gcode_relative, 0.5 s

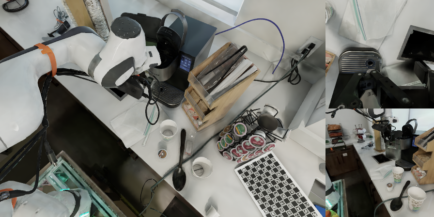R 559 64 573, 15 19 -97, -21 96 16, 62. Camera 298 -288 1166, 35 28 -89, 63 -77 0

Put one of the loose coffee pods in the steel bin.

G91 G1 X-38.2 Y-131.9 Z-21.6 A-1.0 B4.7 C-5.8 S69.8
